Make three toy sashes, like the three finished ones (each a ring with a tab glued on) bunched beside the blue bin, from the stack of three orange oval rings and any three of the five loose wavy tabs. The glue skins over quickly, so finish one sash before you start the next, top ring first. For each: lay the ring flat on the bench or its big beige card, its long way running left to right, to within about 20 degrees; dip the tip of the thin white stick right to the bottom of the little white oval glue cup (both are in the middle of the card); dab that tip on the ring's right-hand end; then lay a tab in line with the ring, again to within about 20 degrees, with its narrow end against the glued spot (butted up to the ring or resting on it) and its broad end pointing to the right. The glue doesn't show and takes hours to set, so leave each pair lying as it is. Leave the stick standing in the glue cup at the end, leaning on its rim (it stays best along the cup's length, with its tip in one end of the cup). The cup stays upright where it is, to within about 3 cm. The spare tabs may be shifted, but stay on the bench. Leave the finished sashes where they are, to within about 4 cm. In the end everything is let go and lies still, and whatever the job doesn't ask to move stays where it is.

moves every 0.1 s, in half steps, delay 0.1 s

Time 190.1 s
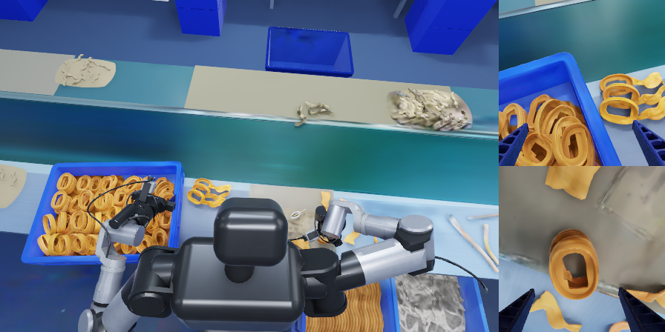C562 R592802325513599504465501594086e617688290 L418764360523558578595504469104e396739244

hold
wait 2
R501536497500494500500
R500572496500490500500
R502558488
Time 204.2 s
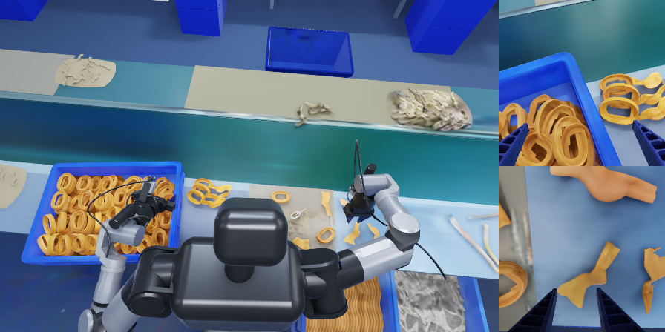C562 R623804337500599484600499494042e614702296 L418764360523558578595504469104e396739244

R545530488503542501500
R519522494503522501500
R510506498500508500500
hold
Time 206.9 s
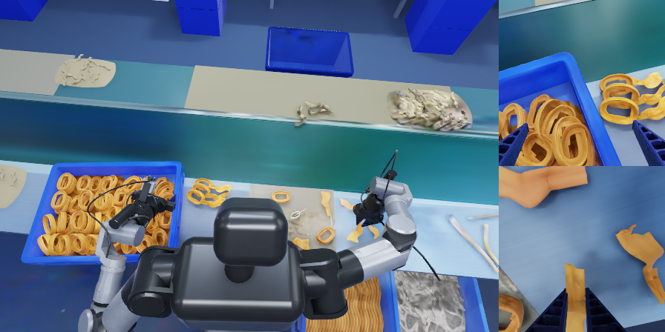C562 R628807336495599487592500461019e613705297 L418764360523558578595504469104e396739244

R425484544500434500490
R413496546499430503490
R419498546501430502490
R419498546501430502490
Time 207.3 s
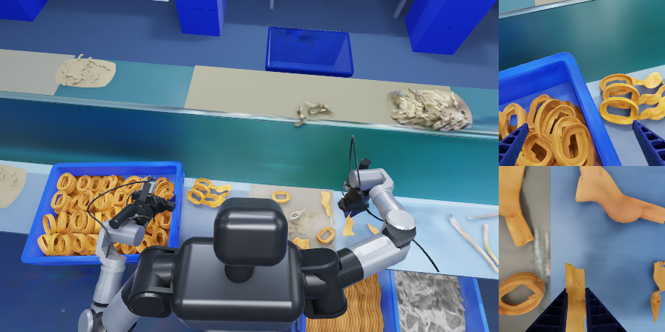C562 R614803344501599486600500507019e611703301 L418764360523558578595504469104e396739244

R419498544500430500490
R419498546500430500490e471524535
R419498546499430503490e469526534
R417498547501432502490
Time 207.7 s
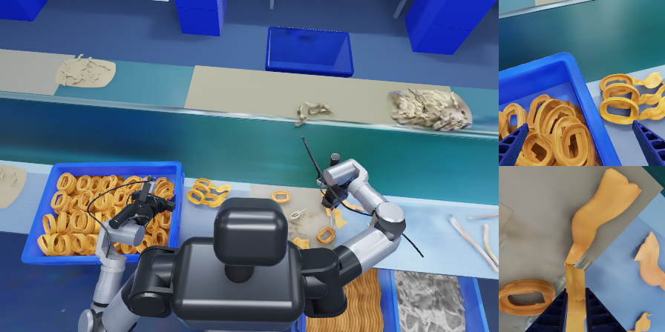C562 R598803353508599488583500556019e606706308 L418764360523558578595504469104e396739244

R420498548500432500490
R419498544500432500490
R421498545500432500490
R423510544500430500490
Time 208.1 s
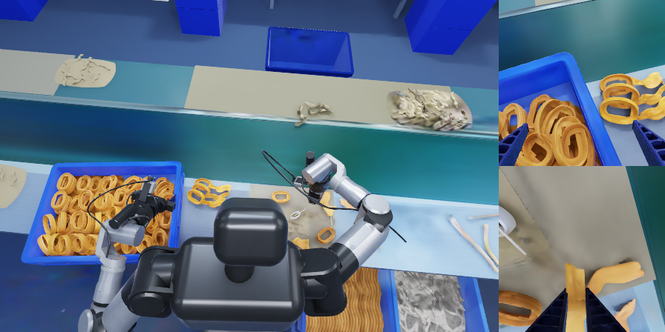C562 R582803363513599493545500589019e598710316 L418764360523558578595504469104e396739244

R423524544500432500490
R439536536500446500490
R451542529500460500490
R478526515500480500490
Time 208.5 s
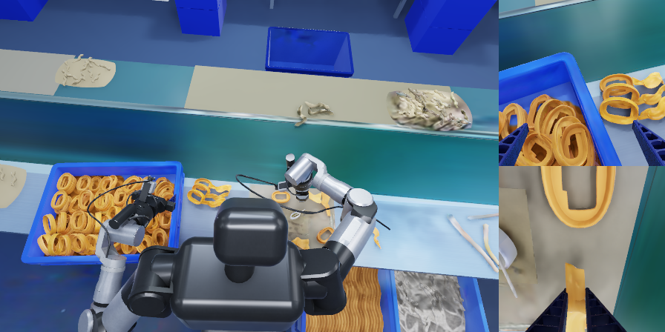C562 R568809371514599499501501600019e590713321 L418764360523558578595504469104e396739244

R493508505
hold
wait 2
R495520504500498500490
R490542508500494500490
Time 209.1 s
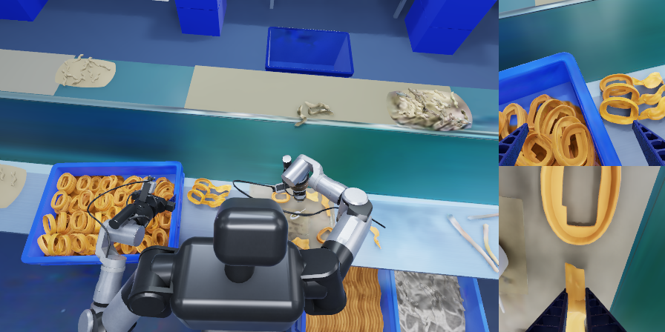C562 R566812372514599500495500600019e587716323 L418764360523558578595504469104e396739244

R486536502
R484518498
R484506498
R487502499
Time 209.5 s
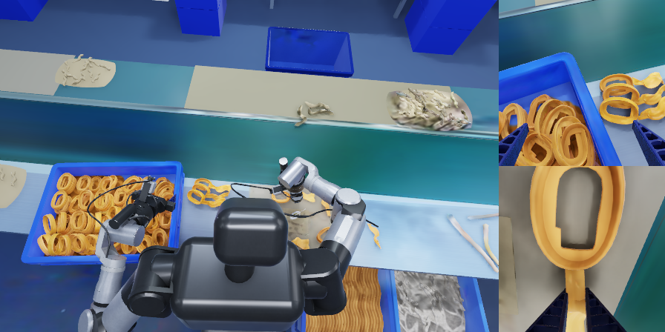C562 R563817373514599500493501600019e583719323 L418764360523558578595504469104e396739244

R492500501500500500523
R496500500500500500523
R500500500500500500516
hold
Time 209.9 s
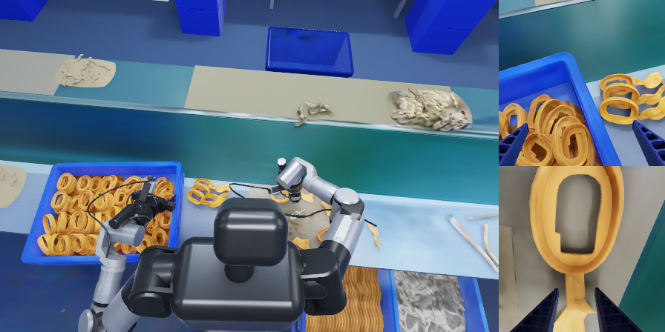C562 R561817373514599501493500600039e582719324 L418764360523558578595504469104e396739244

hold
hold
R500466500
R500432500
R513428479502492499500
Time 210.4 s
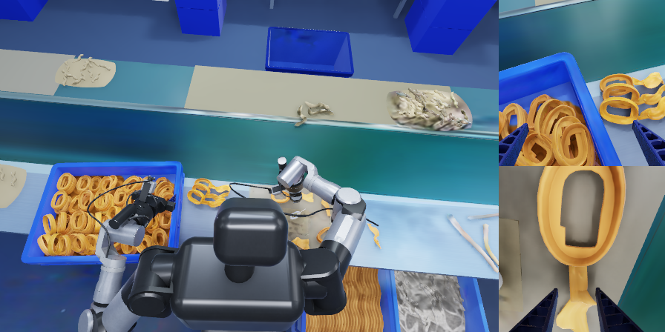C562 R562813372514599500493501600040e585717323 L418764360523558578595504469104e396739244

R527444450501486497500
R551474412500478496540
R562494393501472497540
R569504377498472496532
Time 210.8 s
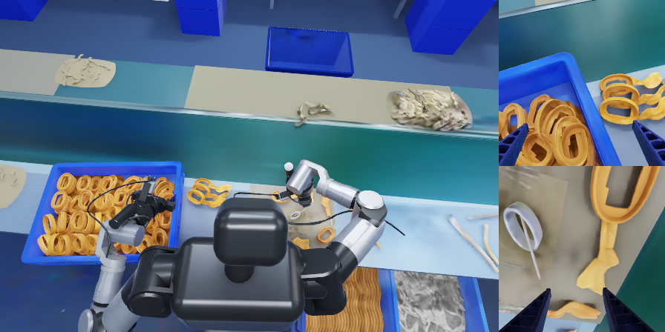C562 R571803361517599504482499598064e598708315 L418764360523558578595504469104e396739244

R566502380498470496513
R566502380498470496500
R568502380498472496500
R554516398499478498500
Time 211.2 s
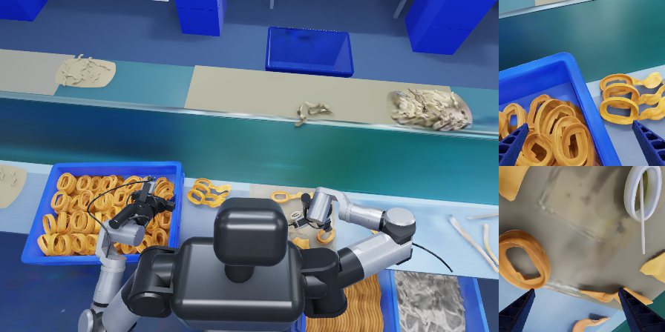C562 R586803338519598509461499592086e613699298 L418764360523558578595504469104e396739244

R540528419497484499500
R519518456497492499500
R506506483
hold
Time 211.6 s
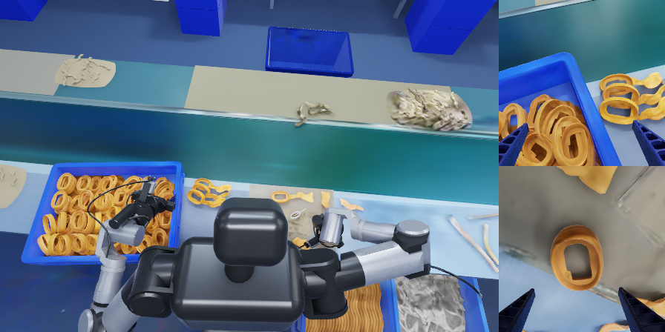C562 R593807325520598510453501588086e617694289 L418764360523558578595504469104e396739244

hold
hold
R497536499
R497572499499498503500
R501558493
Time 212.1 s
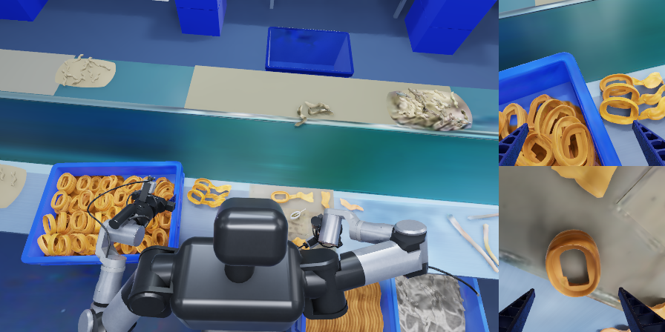C562 R593811326519598511452500588086e617697289 L418764360523558578595504469104e396739244

R507526495
R503510501500500500461
R500506500500500500461
R500502500500500500475
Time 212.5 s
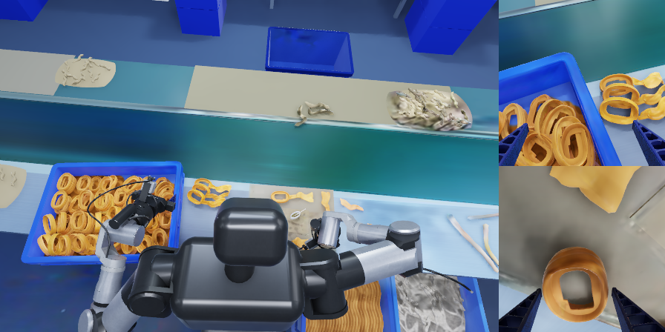C562 R593817325518598510452500588066e616701290 L418764360523558578595504469104e396739244

R501502497500500500488
R502500499499500498488
R502500499499500498488
hold
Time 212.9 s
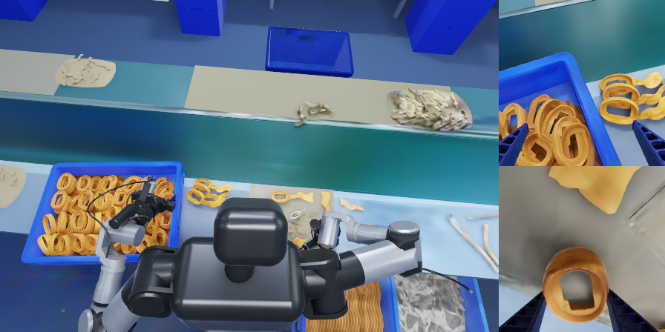C562 R593817325518598510451500587059e616701290 L418764360523558578595504469104e396739244

hold
hold
R502492499
R502484499
R496486506501512502490
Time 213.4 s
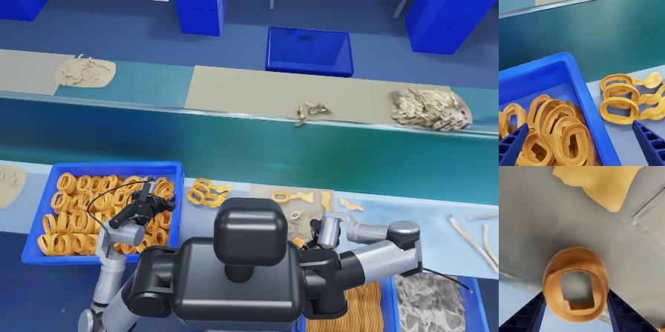C562 R594816324519598509452501588059e616701290 L418764360523558578595504469104e396739244

R492492512503524501490
R490496519502540499490
R489498520500550500490
R489498526503552501490
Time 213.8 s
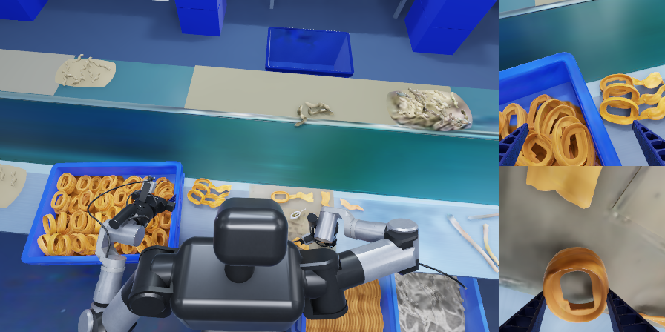C562 R592815325521598504473502596059e615703293 L418764360523558578595504469104e396739244

R491498525502552499490
R491498521502542499490
R493496520503532501490
R496504510502516499490
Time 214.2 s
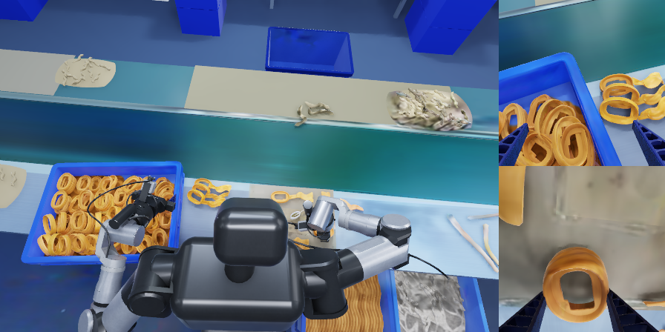C562 R590815329521598497507501600059e612707297 L418764360523558578595504469104e396739244

R497512510
R499510503500500500524
R500504500501502502524
R496502502501500502517
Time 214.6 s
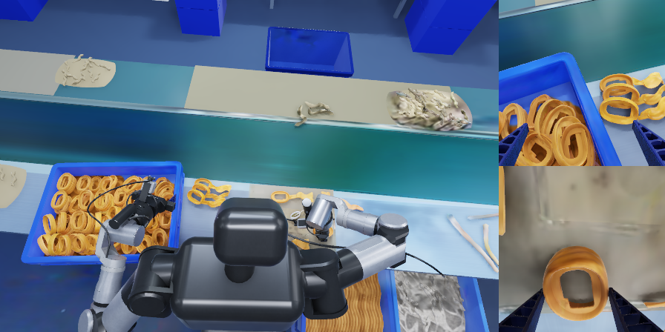C562 R590817330521598497512500599073e611709298 L418764360523558578595504469104e396739244

hold
hold
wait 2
R499466503
R499432503
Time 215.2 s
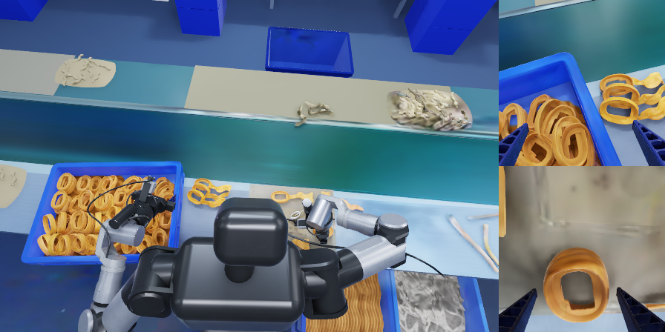C562 R590816329521598497512501599082e612708298 L418764360523558578595504469104e396739244

R485426521502488499500
R468436537500476500500
R449464555501464502460
R438488571503456501460
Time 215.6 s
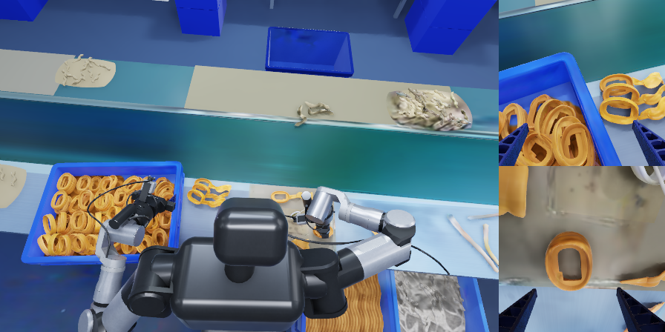C562 R586803334521598499500501600075e612702300 L418764360523558578595504469104e396739244

R434498572502454499460
R437498573501452497480
R451500559500462500492
R462500546500472500500
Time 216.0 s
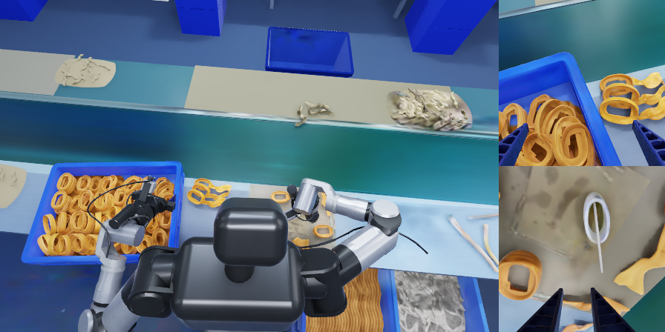C562 R573802349520598507466500594030e605706309 L418764360523558578595504469104e396739244

R481500523500486500500
R494498507
hold
hold
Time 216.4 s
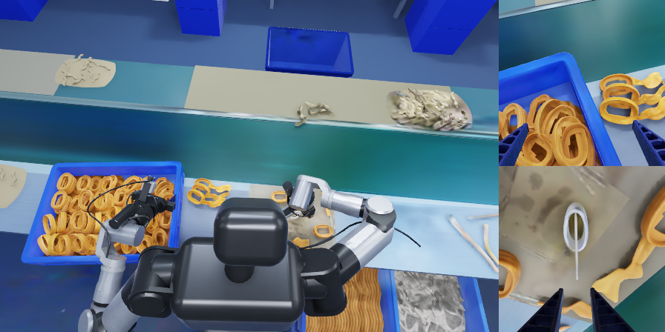C562 R569802353519598509457500591029e602708312 L418764360523558578595504469104e396739244

hold
R502528499
R501558502500498500500
R502548495
R502520495
R500506500500500500471
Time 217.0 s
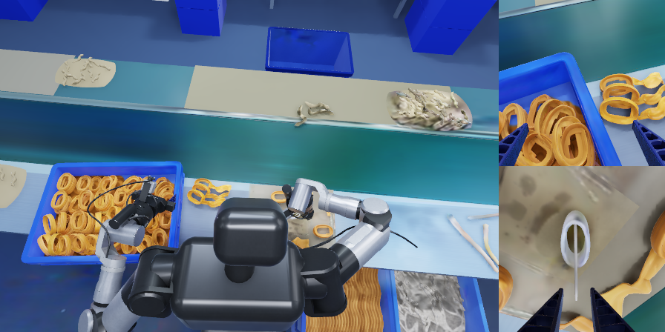C562 R569810353519598509457500590029e601711312 L418764360523558578595504469104e396739244

R499504498500500500471
R502502499499500498486
Re496494506
hold
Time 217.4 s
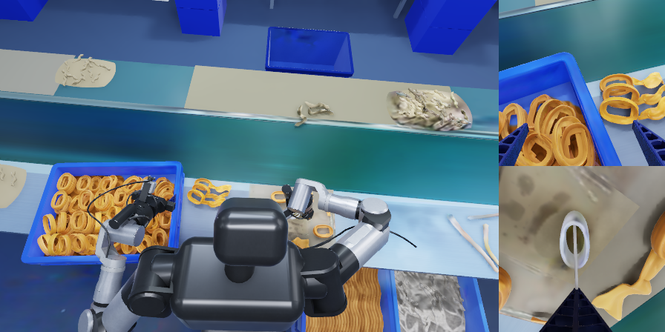C562 R569810353519598509456500590001e601712312 L418764360523558578595504469104e396739244

hold
hold
hold
R502482499505502491500
R504462500510504483500
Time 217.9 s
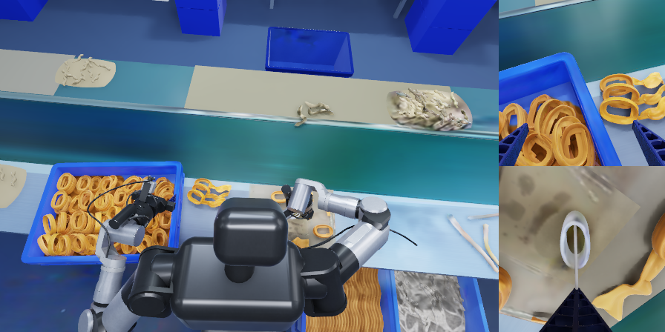C562 R570810353521597509457501590001e600711313 L418764360523558578595504469104e396739244

R496450502510500481500
R496450502508498482500
R497482503505498491500
R497516503
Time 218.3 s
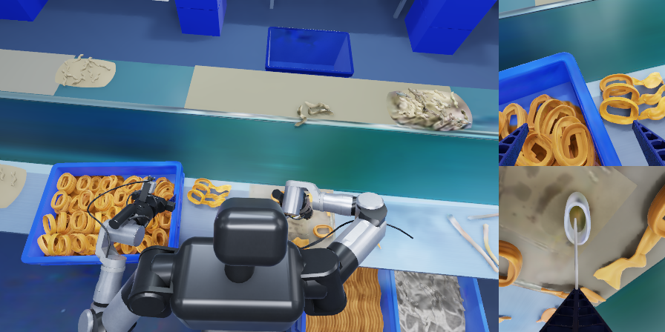C562 R570802353533593515459500591001e598710316 L418764360523558578595504469104e396739244

R497532499
R497532497
R499526498
R500520500
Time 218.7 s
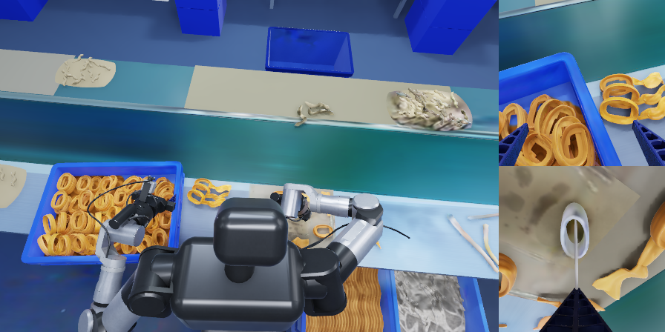C562 R570807353533593515458500591001e596713316 L418764360523558578595504469104e396739244

R500510500
hold
hold
hold
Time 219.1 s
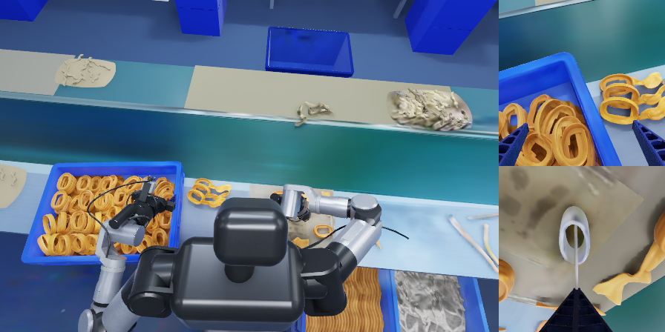C562 R570809353533593515458500591001e596714316 L418764360523558578595504469104e396739244

R500466500
R503432501
R526436500502502499500
R546462486
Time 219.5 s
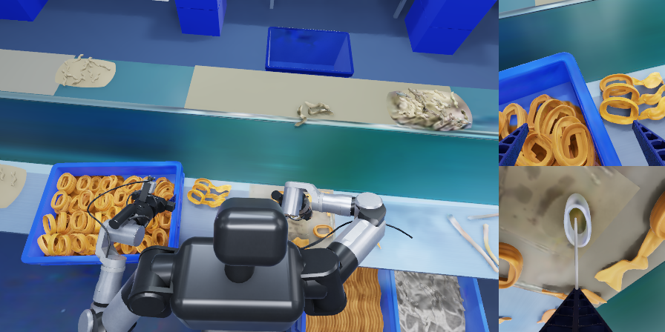C562 R571801352533593514459501591001e599709315 L418764360523558578595504469104e396739244

R575482467502506499500
R593494458502510499500
R603498451499510498500
R603500451499508498500
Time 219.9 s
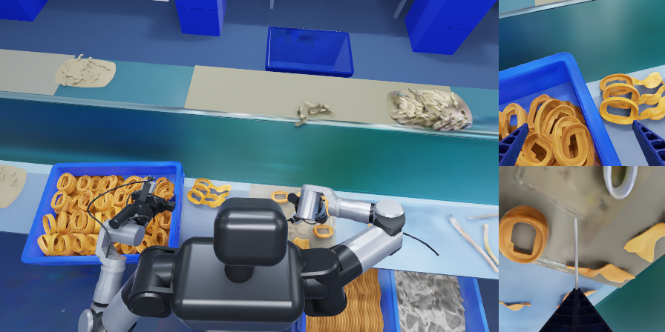C562 R587798346534593513464500593001e608701305 L418764360523558578595504469104e396739244

R603500451500510500500
R603498450499510498500
R586508461499508498500
R563520470
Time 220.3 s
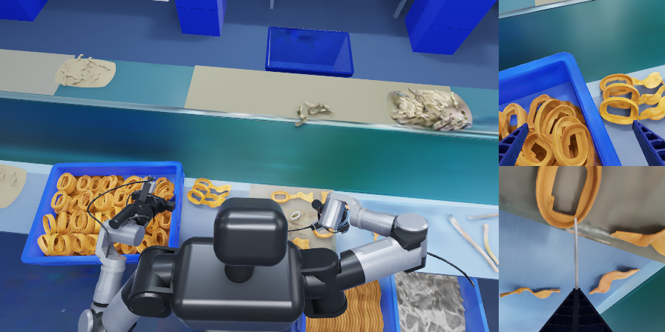C562 R608798336536593511470500596001e616692293 L418764360523558578595504469104e396739244

R535528486
R513536495
R500530500
R502520499
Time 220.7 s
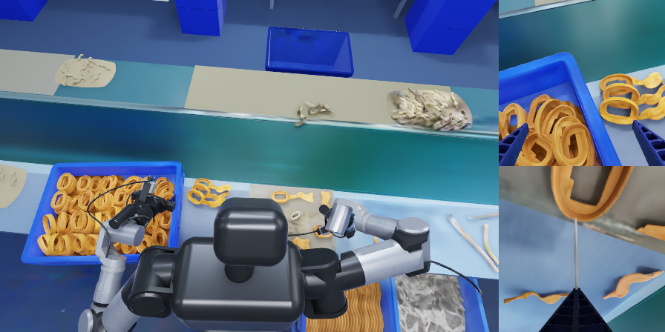C562 R614804333536593510471500596001e617693290 L418764360523558578595504469104e396739244

R501508502
hold
hold
hold
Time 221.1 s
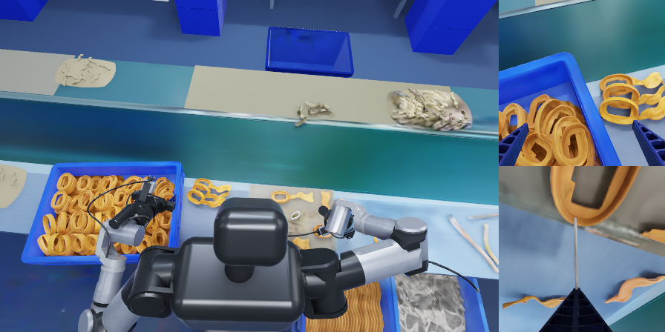C562 R614806333536593510471501596001e617694290 L418764360523558578595504469104e396739244

R500478500
R500456500
R477456518
R451468529503496497500
R420484543504490498500
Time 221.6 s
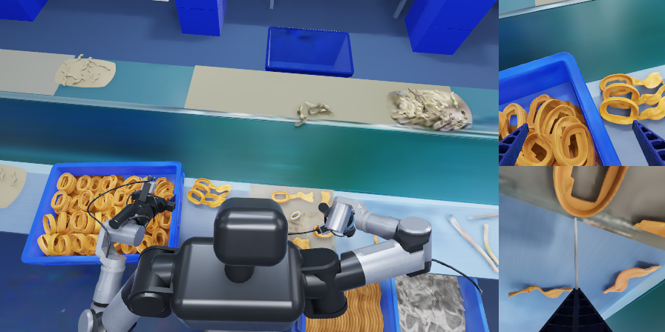C562 R612800334537593510472501596001e616692291 L418764360523558578595504469104e396739244

R404492550502488499500
R397496555503486497500
R399496554503488497500
R399496554503488497500
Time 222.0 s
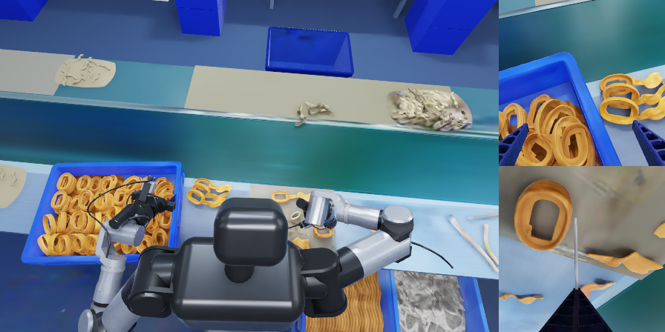C562 R592799343537592514464501593001e610701303 L418764360523558578595504469104e396739244

R402494555503488497500e439552564
R419498544501490497500e447540550
R439502536502494499500
R471514518
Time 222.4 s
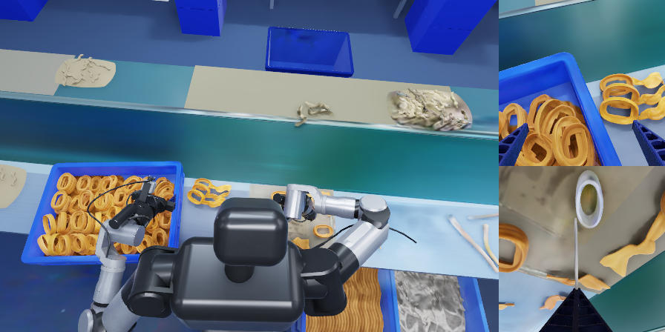C562 R573799352537591517457500590001e599711314 L418764360523558578595504469104e396739244

R491526506
R499536498
R497538497499500503500e489510505
R496530495e493502505
